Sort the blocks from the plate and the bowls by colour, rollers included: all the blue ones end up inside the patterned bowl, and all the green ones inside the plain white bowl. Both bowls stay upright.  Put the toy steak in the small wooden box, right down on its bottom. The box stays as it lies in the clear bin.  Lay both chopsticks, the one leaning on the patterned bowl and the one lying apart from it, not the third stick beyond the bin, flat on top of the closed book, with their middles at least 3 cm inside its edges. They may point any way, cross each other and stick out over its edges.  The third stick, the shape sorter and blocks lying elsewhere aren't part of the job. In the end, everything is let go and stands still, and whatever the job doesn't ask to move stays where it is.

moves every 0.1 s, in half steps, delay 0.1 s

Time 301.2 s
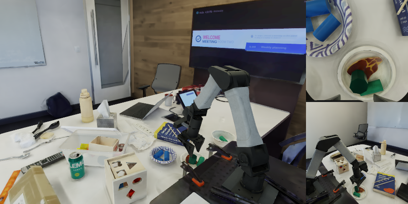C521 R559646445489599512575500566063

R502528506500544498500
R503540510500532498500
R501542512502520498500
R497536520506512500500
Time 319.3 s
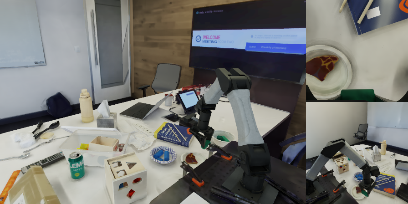C521 R582642467497599515576493564057

R598480556498586508490
R605506546495584510490
R610540533493584512490
R612558531495584514490
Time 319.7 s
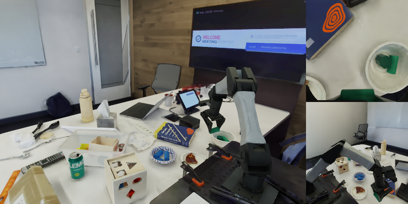C521 R602632486502596527598492520057

R590578523497576514490
R567590518499566514490
R536592506499550512490
R521590509500538508490
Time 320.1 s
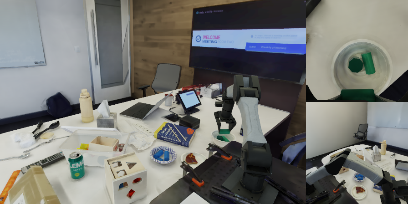C521 R618640490507596527599498483057

R507578510500522506490
R503568510502512502490
R502558508502506502490
R500552504
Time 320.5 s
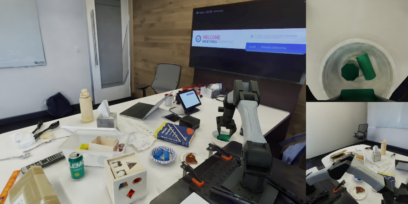C521 R618647491507596527597500476057

R498552498
R496554494
R495552490
R495548488494502502490
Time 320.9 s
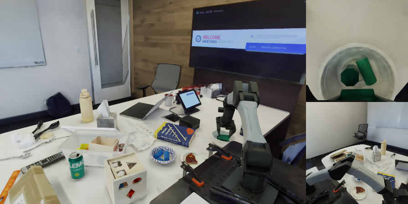C521 R618649493508595529597500475057

R495542488494502502514
R495540488494502502510
R497538488494502502510
R495538488
